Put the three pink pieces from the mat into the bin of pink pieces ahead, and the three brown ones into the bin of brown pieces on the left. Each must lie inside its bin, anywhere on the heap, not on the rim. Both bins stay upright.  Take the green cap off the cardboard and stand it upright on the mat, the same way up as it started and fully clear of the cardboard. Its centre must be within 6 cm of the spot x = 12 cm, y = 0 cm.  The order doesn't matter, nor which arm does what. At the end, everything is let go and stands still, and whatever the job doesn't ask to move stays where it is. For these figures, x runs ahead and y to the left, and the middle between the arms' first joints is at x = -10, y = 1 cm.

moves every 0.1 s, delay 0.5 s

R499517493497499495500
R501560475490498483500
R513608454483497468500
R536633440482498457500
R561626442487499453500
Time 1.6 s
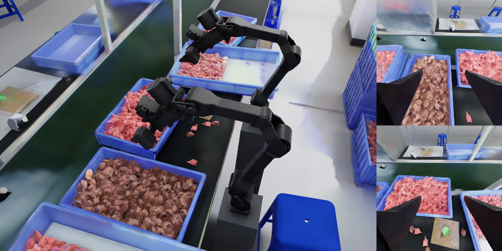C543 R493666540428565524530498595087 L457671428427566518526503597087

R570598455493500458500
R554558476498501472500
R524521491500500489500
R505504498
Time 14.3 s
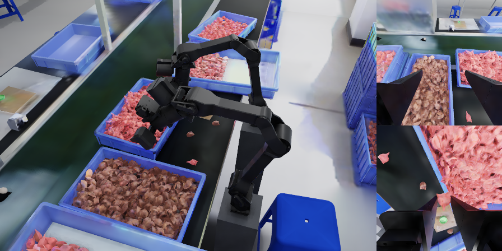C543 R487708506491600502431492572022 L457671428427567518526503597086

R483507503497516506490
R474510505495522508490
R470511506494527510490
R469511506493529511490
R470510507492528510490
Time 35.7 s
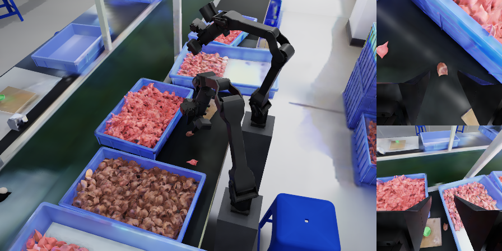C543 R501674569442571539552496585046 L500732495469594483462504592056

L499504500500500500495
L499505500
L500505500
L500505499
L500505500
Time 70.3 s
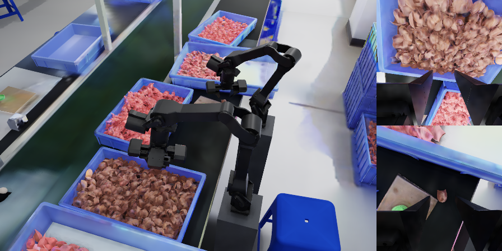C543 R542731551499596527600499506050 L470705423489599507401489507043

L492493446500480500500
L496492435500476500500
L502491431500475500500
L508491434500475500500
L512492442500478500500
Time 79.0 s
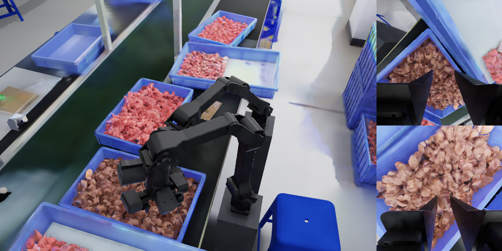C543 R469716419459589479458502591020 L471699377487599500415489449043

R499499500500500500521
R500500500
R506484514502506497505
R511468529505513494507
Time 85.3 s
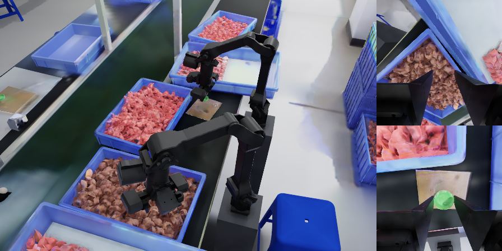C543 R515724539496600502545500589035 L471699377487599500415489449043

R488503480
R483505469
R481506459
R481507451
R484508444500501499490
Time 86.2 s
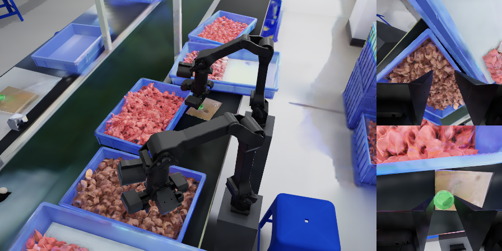C543 R508727525497600502544500590035 L471699377487599500415489449043

R507508447
R509506456
R509505468500500501490
R506503481
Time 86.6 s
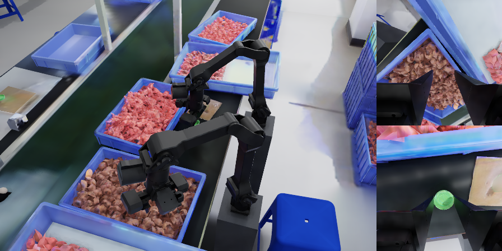C543 R504731497498600503545498589035 L471699377487599500415489449043

R502501493
hold
hold
hold
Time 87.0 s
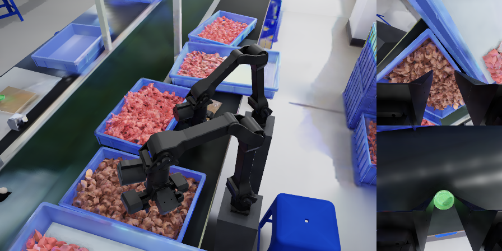C543 R507734480498600503545498589035 L471699377487599500415489449043

hold
R499506500
R499513500
R500510501
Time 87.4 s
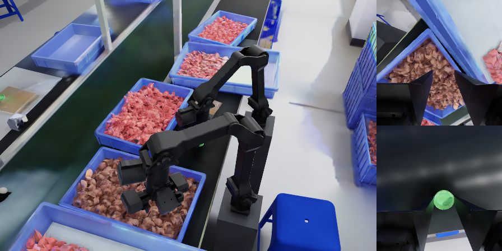C543 R508734477497600503545499589035 L471699377487599500415489449043

R500504500501500500522
R500500499501500500522
R500500500500500500521
hold
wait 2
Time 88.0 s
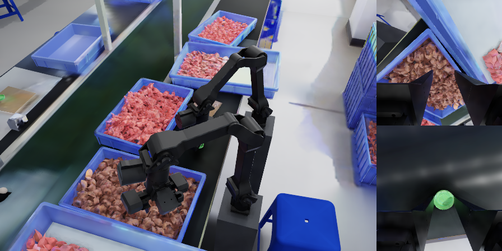C543 R508738477497600503545498589035 L471699377487599500415489449043

hold
hold
R499475500500500500506
R500451500500500500506
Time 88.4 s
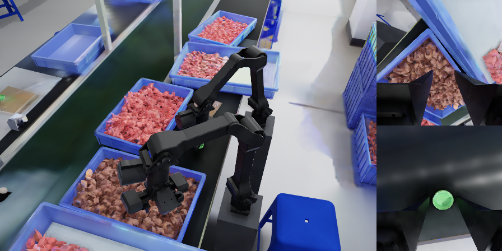C543 R508738477497600504545498589055 L471699377487599500415489449043

R509440504
R519444509
R513467507
R504489503
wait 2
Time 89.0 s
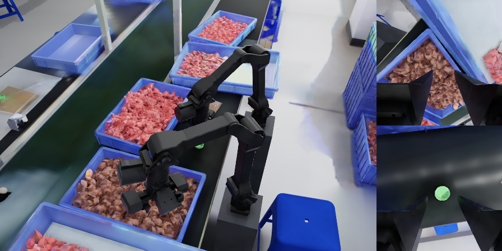C543 R508725477497600504545498589061 L471699377487599500415489449043

hold
hold
hold
hold
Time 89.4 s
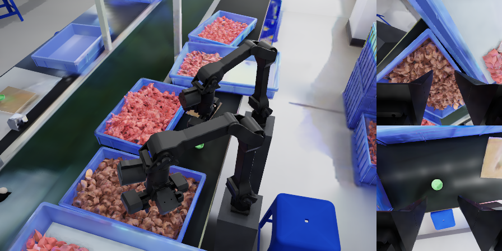C543 R512714479497600504545498589061 L471699377487599500415489449043

hold
hold
hold
hold
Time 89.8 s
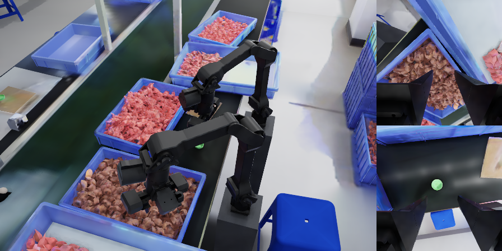C543 R512714479497600504545498589061 L471699377487599500415489449043

hold
hold
hold
hold
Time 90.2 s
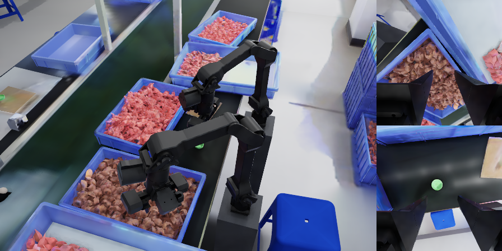C543 R512714479497600504545498589061 L471699377487599500415489449043

done
